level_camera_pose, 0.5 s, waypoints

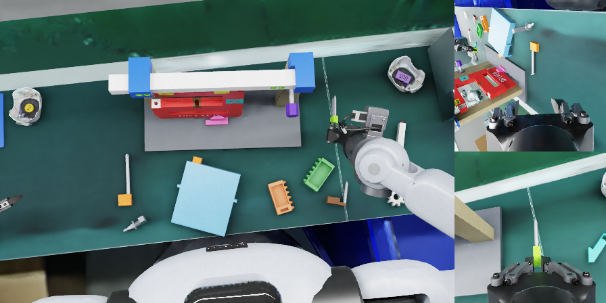R 253 1225 273, -10 88 46, 99 14 -6, 12. L -442 1095 84, 66 56 49, -61 79 -7, 56. Camera 1273, 0 99 17, 100 0 0
R563806318490588546599514494012 L390774271566556549439579493056

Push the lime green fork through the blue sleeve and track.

R539796298454577543586551499000 L390774271566556549439579493057
